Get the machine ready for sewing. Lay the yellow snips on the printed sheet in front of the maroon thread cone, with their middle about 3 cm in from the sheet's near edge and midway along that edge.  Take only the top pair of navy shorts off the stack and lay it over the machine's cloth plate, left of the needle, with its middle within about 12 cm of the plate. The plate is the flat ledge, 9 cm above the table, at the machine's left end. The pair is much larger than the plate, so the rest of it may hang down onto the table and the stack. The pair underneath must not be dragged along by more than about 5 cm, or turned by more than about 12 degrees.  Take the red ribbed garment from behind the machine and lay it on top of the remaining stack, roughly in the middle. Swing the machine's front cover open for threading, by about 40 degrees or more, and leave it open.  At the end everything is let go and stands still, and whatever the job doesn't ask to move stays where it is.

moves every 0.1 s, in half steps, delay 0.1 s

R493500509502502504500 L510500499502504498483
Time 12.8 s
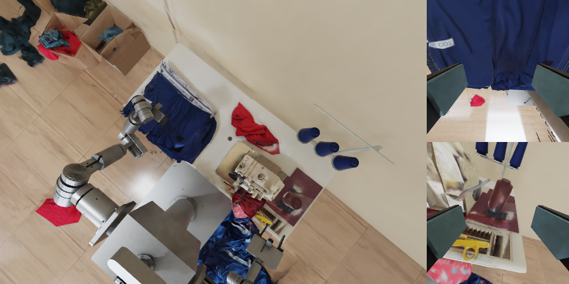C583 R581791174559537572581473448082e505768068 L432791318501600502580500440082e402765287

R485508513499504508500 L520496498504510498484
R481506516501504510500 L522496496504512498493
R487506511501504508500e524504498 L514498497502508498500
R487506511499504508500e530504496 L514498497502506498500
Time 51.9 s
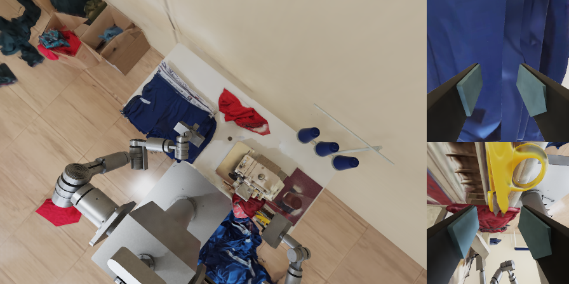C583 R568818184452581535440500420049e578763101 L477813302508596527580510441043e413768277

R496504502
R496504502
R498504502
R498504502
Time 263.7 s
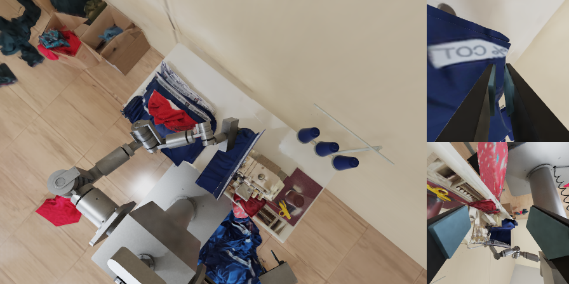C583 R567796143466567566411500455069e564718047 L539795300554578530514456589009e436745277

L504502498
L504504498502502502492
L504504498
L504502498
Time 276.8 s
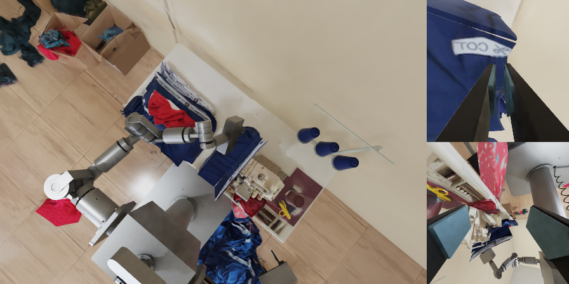C583 R567796143466567566411500455069e564718047 L538763296554578532527448581009e440726284

L500504500
hold
hold
hold
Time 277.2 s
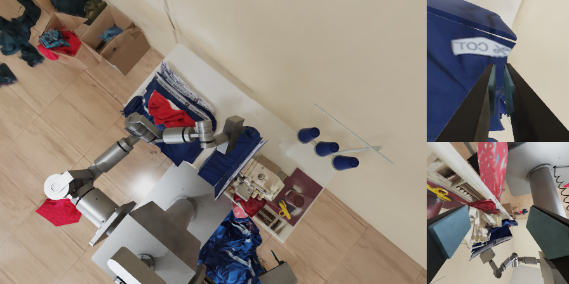C583 R567796143466567566411500455069e564718047 L538763296554578532527448581009e440727284

hold
L502512500
L502526498502498502492
L500522498
L500520496502500502492
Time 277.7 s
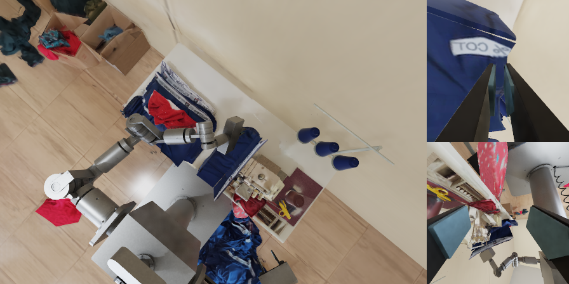C583 R567796143466567566411500455069e564718047 L538766296553578533527448581009e440728283

L500524498502498504492
L502528498
L502528498502498504492
L500524498e508516481
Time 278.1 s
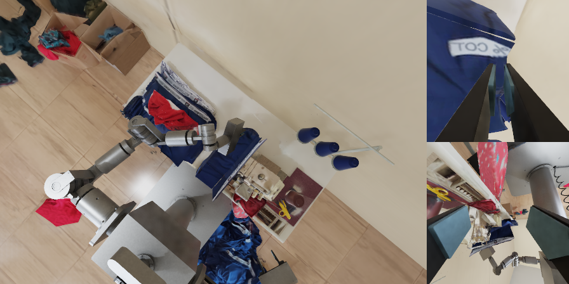C583 R567796143466567566411500455069e564718047 L539771296551579534528447581009e441729281

L502524496500498502492e508518479
L502528494500498504492
L502528496502498504492
L502526498502498504492
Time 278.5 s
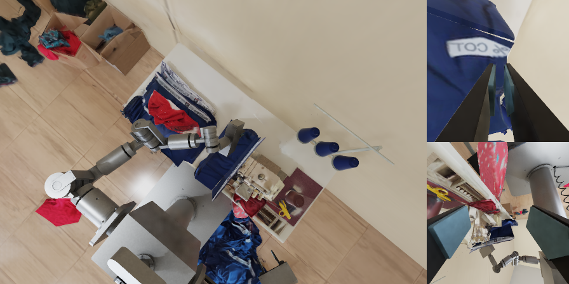C583 R567796143466567566411500455069e564718047 L539777295549580535527448581009e443732277

L500522498
L502518498502498502492
L502518500
L502518498
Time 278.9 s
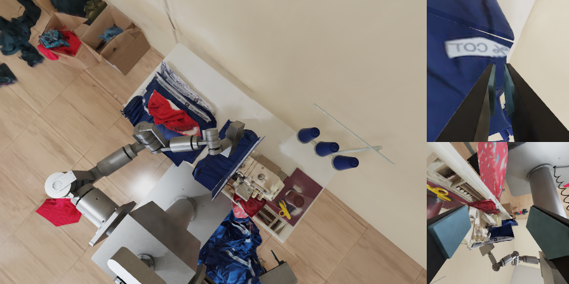C583 R567796143466567566411500455069e564718047 L540782295546580537527447580009e444733274

L502518498502500502492
L502516498e505510482
L502512498
L500512496500500502492
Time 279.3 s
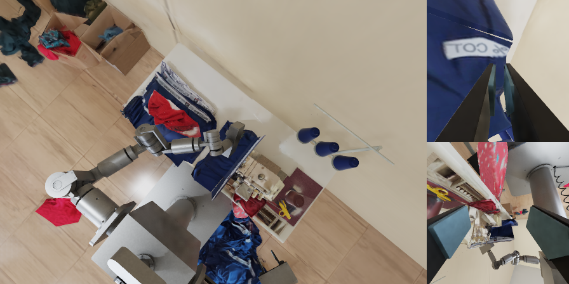C583 R567796143466567566411500455069e564718047 L540785295545580538528446580009e444735272

L500508500
L502508500
L502510500
L502508500502500502492
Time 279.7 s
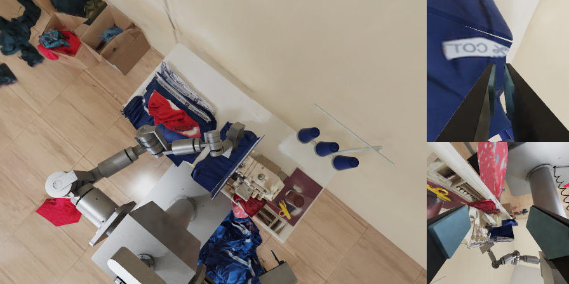C583 R567796143466567566411500455069e564718047 L540787295545581538528447580009e445735271

L500508500
L500508498
L500506498
L502504498
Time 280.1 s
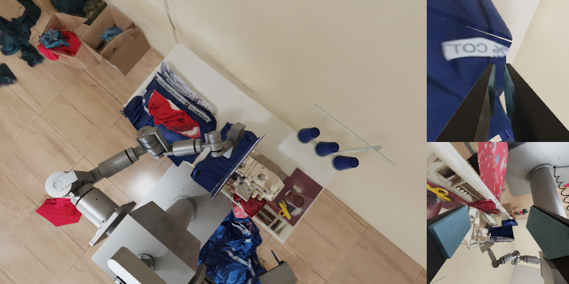C583 R567796143466567566411500455069e564718047 L540788295544581539529446579009e445735270

L502504500
L500504500
L500504500502500500492
L500506500e503504486
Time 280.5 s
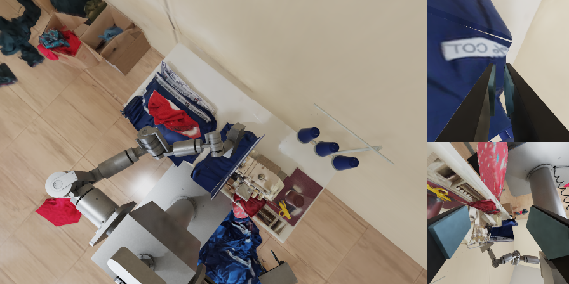C583 R567796143466567566411500455069e564718047 L541789295544581539529446579009e446736269

L500506500e505504486
L500506498500498502492
L502504498
L502504498
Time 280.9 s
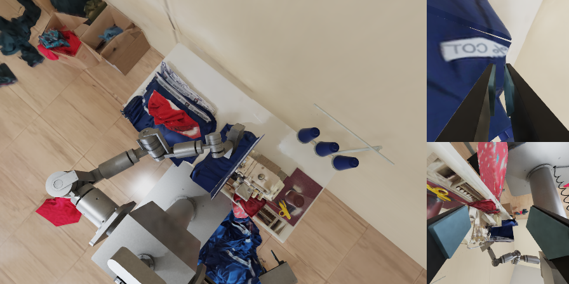C583 R567796143466567566411500455069e564718047 L540791295543581540529446579009e446737268

L500504500
L500504500
hold
hold
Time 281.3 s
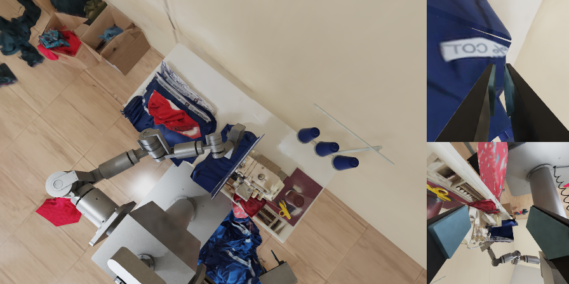C583 R567796143466567566411500455069e564718047 L541791295543581540528445579009e446737267

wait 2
L500502500
L500504500
L500504500
hold
L500504500
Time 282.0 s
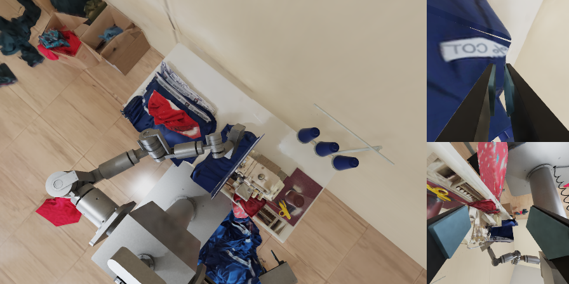C583 R567796143466567566411500455069e564718047 L541791295543581540528446579009e446737267

L500506500
L500506500
L502504500
L502504498
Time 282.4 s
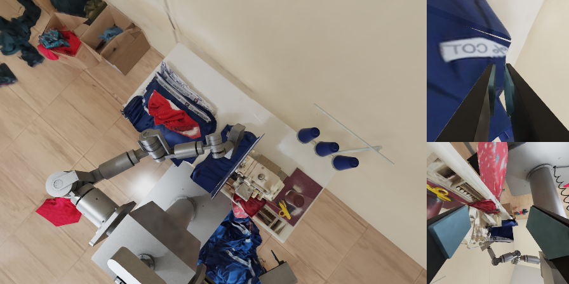C583 R567796143466567566411500455069e564718047 L541792295543581540528446579009e446737267

L500504498
L500504500
L500504502
L500506500
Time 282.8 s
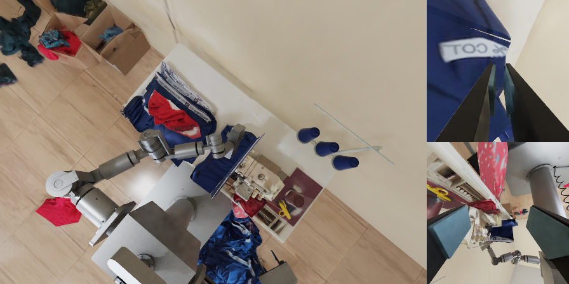C583 R567796143466567566411500455069e564718047 L541793295543581540528446579009e446737266

L500506500
L500506500
L500504500
L500504500
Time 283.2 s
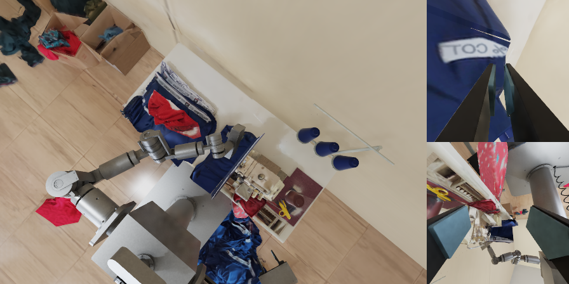C583 R567796143466567566411500455069e564718047 L541794295543581540528446579009e446738266

L500504500
L500504500
L500506500
L500506500
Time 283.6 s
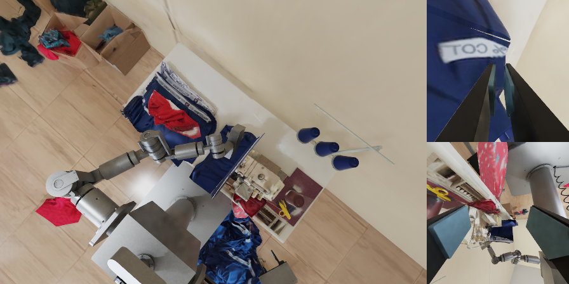C583 R567796143466567566411500455069e564718047 L541795295543581540528446579009e446738265

L500504500
L500504500
L500506500
L500504500
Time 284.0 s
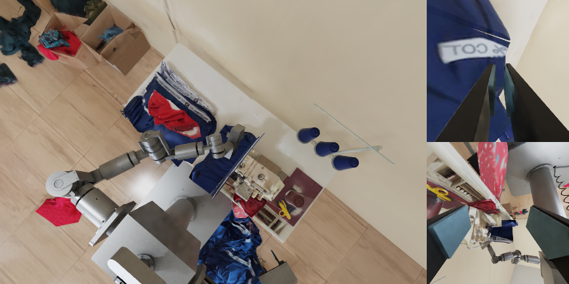C583 R567796143466567566411500455069e564718047 L541796295543581540528446579009e446738265

L500504500
L502506500
L502506498
L500504500
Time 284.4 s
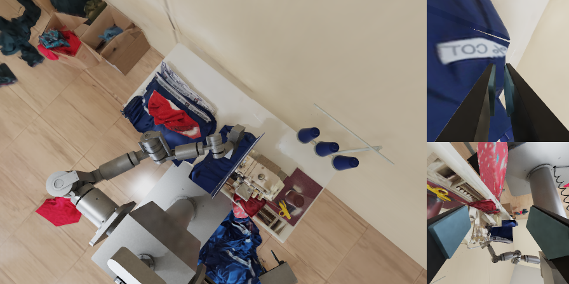C583 R567796143466567566411500455069e564718047 L541797295543581540528446579009e447738265

L500504500
L500506500
L500504500
L500504500
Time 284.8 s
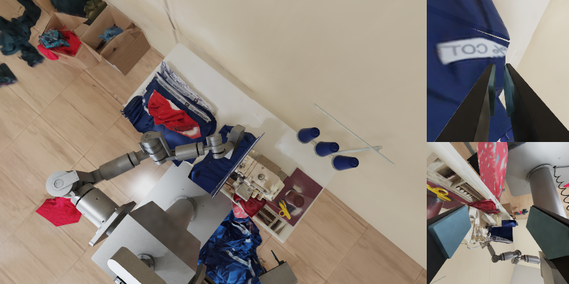C583 R567796143466567566411500455069e564718047 L541798295543581540528446579009e447738264

L500504500
L500506500
L500506500
L500504500
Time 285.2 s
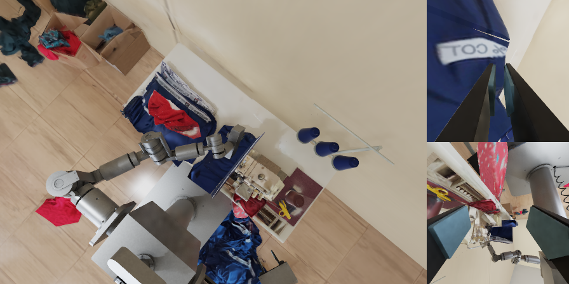C583 R567796143466567566411500455069e564718047 L542799295543581540528446579009e447739264

L500504500
L500504500
hold
hold
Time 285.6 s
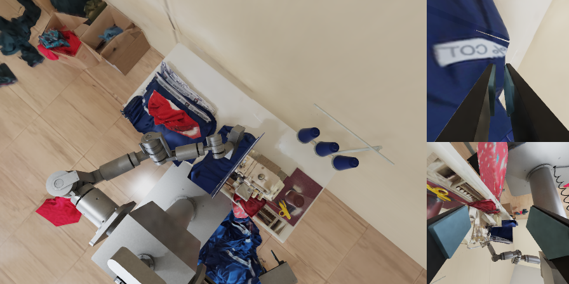C583 R567796143466567566411500455069e564718047 L542800295543581540528446579009e447739264

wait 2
L500502500
L500504500498500498492
L500508500496500496492
L502510502
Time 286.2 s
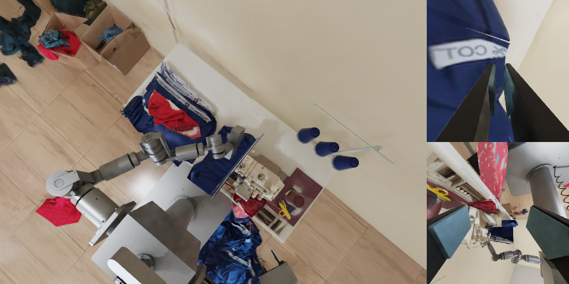C583 R567796143466567566411500455069e564718047 L542801295544581539528446579009e446740264

L500506502498500498522
L500502500498500498522
L500502500500500500513
hold
